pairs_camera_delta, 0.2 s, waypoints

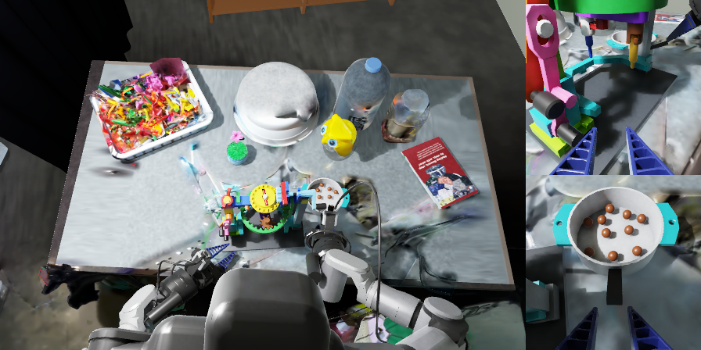R 193 164 1302, 4 -37 93, 100 9 -1, 29. L -100 228 1263, 72 -51 47, 67 69 -29, 29. Camera 1326, 2 -40 -91

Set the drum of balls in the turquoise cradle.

R: position x=+1 y=-5 z=+4 rotation rx=-1.3 ry=+1.4 rz=+1.0 grip=+1 | L: position x=+0 y=+0 z=+0 grip=+1
